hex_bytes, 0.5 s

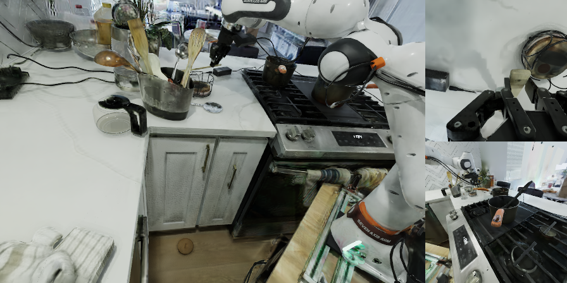R 61 323 970, -23 96 16, -59 -1 -81, 25. Camera 451, 10 63 77, 99 -16 0

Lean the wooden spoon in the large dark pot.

8878487818067337FFFFA
